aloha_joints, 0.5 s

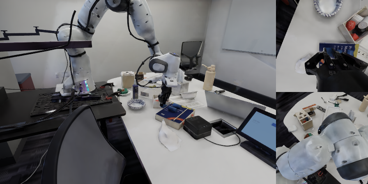R joints -35 42 5 -118 3 152 29, 474 -254 113, -7 15 -99, 90 43 0, 29. Camera -42 -1002 580, 37 84 -39, 92 -40 0
[-0.610, 0.725, 0.083, -2.057, 0.056, 2.657, 0.514, 0.33]

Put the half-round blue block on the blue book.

[-0.640, 0.898, 0.079, -1.853, 0.056, 2.604, 0.492, 0.00]
